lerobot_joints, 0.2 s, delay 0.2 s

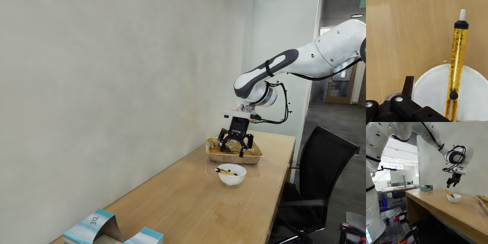R joints -5 25 -12 -102 35 117 61, 635 -67 151, 6 46 -89, 99 -12 0, 87. Camera 314 767 499, 55 -80 -23, -82 -57 1
{"j1.pos": -4.8, "j2.pos": 24.8, "j3.pos": -11.6, "j4.pos": -101.7, "j5.pos": 34.8, "j6.pos": 116.8, "j7.pos": 61.3, "grip.pos": 99}

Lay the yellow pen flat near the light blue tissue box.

{"j1.pos": -4.0, "j2.pos": 25.8, "j3.pos": -11.2, "j4.pos": -102.3, "j5.pos": 36.0, "j6.pos": 119.0, "j7.pos": 62.3, "grip.pos": 89}
